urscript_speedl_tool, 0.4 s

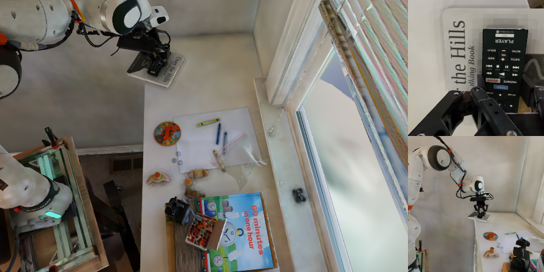R -172 817 747, 16 98 -6, -92 17 35, 46. Camera 850, 1 89 46, 100 -1 0

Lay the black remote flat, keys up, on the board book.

speedl(in_tool([0.001, 0.001, 0.000, 0.00, 0.00, 0.00]), a=5)
rq_move(64)
